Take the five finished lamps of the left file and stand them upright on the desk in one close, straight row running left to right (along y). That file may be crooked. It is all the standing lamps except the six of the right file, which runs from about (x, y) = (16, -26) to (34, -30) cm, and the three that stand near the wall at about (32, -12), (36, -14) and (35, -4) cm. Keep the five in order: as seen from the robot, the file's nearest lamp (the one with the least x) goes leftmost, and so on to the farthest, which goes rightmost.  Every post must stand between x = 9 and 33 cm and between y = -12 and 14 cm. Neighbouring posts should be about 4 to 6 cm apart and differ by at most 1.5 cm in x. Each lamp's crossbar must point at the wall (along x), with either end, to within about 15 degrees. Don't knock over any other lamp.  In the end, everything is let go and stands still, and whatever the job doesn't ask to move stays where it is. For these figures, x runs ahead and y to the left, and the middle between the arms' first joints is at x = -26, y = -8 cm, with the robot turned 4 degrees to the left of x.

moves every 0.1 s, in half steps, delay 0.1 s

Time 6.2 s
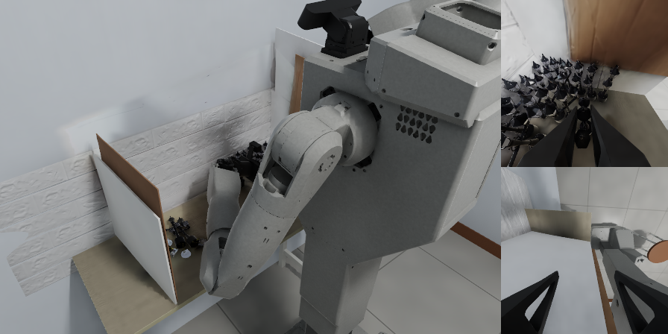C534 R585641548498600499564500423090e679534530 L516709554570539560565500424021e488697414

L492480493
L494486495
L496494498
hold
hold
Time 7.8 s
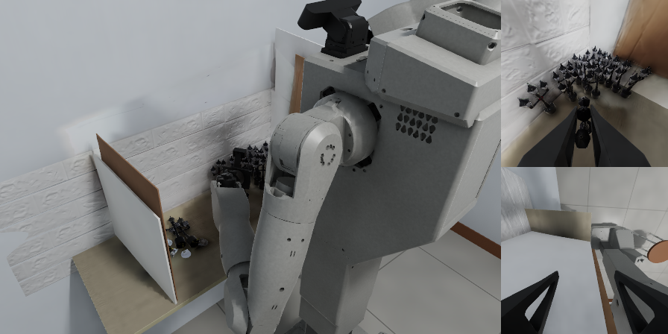C534 R585641548498600499564500423090e679534530 L492704538520539590597502478021e509700386

L476504471499476498490
L460502463499468498490
L464494472502476499490
L475506466499478496490
L461504464498470497490
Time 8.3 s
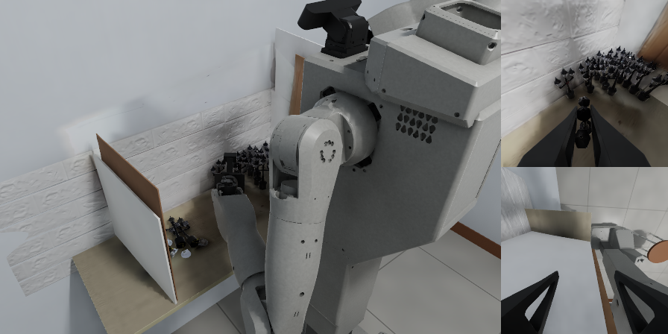C534 R585641548498600499564500423090e679534530 L484704531502539592600501498021e520699380

L464498472500474500490
L474502472500476497490
L461502467500468497490
L445502459502460499490
L455506463500462497490
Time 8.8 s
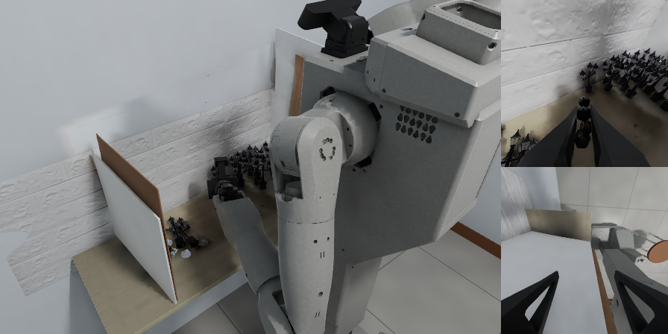C534 R585641548498600499564500423090e679534530 L469703523474538589596501527021e532699379

L478504477500476497490
L481504482500476497490
L474504479500472500490
L476506481500476500490
L488508487500478497490
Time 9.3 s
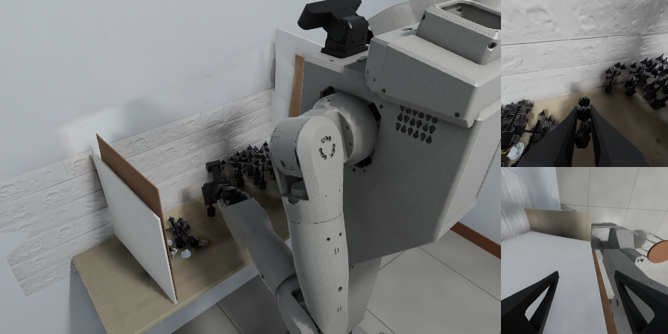C534 R585641548498600499564500423090e679534530 L462704517454538580587501549021e545699383

L486510488499476498490
L489512488500478500490
L494510492502484499490e519498508
L495514494502492499490e498498494
L498514497
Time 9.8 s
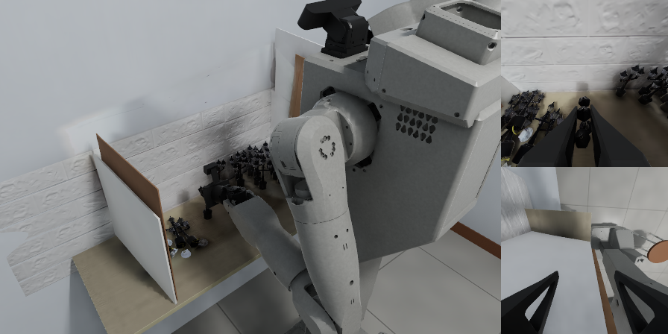C534 R585641548498600499564500423090e679534530 L460706515443538572578499562021e553699388

L496516495
L496514495
L498510497
L499506496e489500488
Le489500488
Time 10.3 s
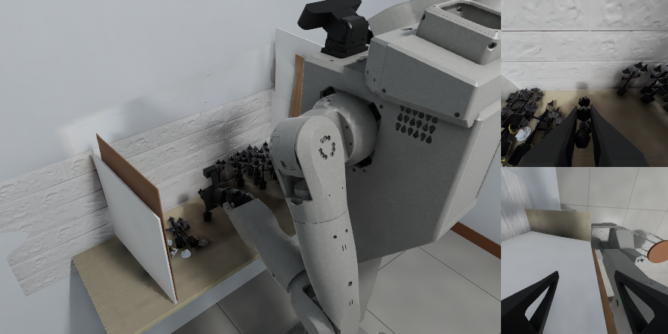C534 R585641548498600499564500423090e679534530 L459708515443538573578499562021e551699386

hold
hold
hold
hold
hold
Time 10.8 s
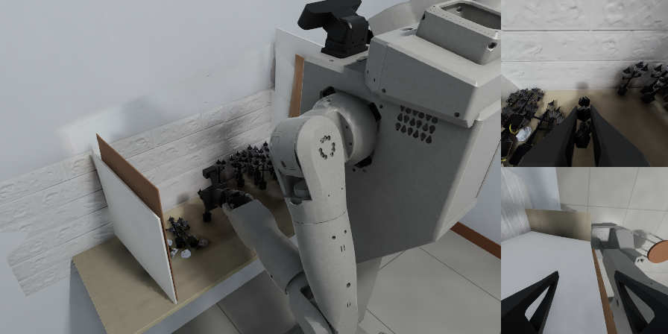C534 R585641548498600499564500423090e679534530 L459708514443538573579500562021e550699385

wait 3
L500500500500500500514
L500500500500500500513
L500500500500500500511
hold
hold
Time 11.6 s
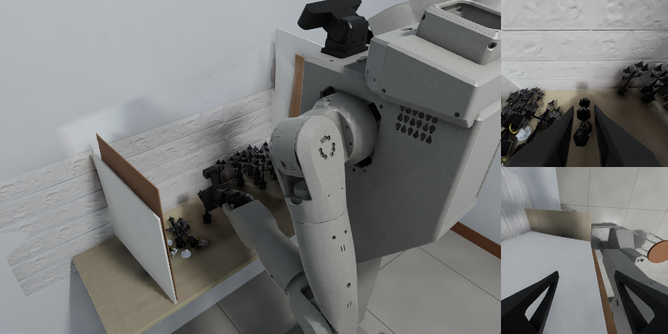C534 R585641548498600499564500423090e679534530 L459708514443538573578500562033e551699385

hold
L505486496
L508472491
L509456488
L507450490
L504468495
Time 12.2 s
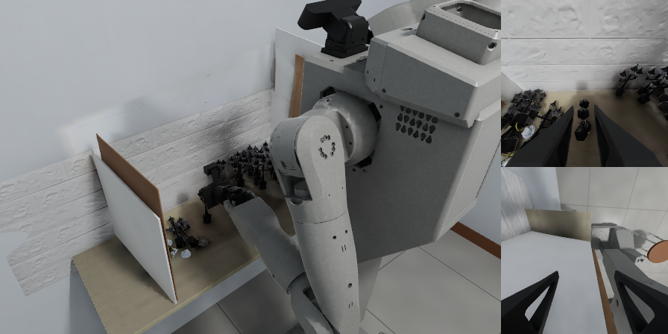C534 R585641548498600499564500423090e679534530 L460701513443538573578499562033e551698384

L502488499e492502496
Le491500494
hold
hold
hold
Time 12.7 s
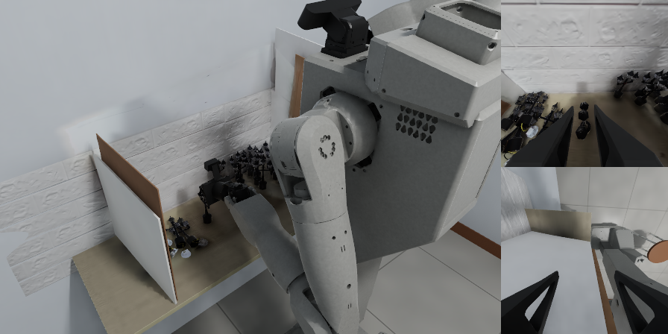C534 R585641548498600499564500423090e679534530 L460699512443538573578500562033e550698384

L500500503e497502502
L503498510500500497500e493504508
L510498523502502496500e487506512
L519496536502504493500e480508517
L521488549502504493500e472512526
L526484558504504492500e467514532
